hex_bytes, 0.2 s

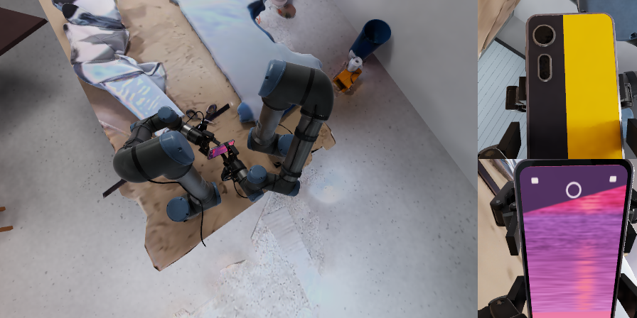R -78 1003 207, -53 32 79, 27 -82 51, 79. L -105 984 192, 85 -5 -53, 27 -81 52, 88. Camera 1163, 0 99 15, 100 0 0

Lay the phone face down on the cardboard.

8008008008008008008FF7FB8047FE8008008000BB
